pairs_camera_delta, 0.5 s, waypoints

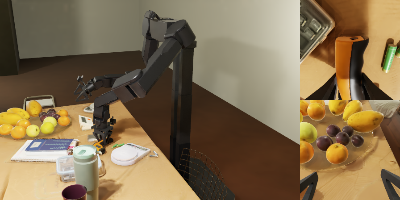R -471 -22 2045, -82 57 -2, -33 -44 84, 99. L -250 224 1695, 0 94 34, 85 18 -50, 36. Base. Camera 817, 0 -94 -34

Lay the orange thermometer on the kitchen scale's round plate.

R: position x=+0 y=+0 z=+0 rotation rx=+0.0 ry=+0.0 rz=-0.1 | L: position x=+17 y=-28 z=-21 rotation rx=+0.1 ry=+0.5 rz=-0.5 grip=-14 | base forward=+0 left=+0 turn_left=-0.1
